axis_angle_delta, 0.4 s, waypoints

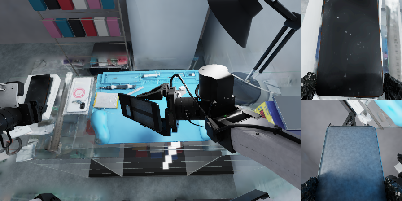R 248 14 168, 10 97 -23, -64 -11 -76, 74. L 316 398 61, 65 7 -75, 8 -100 -1, 73. Camera 53 -8 572, 49 0 -87, -2 -100 -1

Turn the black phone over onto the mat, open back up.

right position: 0.0 -0.1 -0.2; rotation: -0.28 0.88 -0.38 0.6; gripper: 6.0
left position: 0.1 0.0 0.4; gripper: 8.8
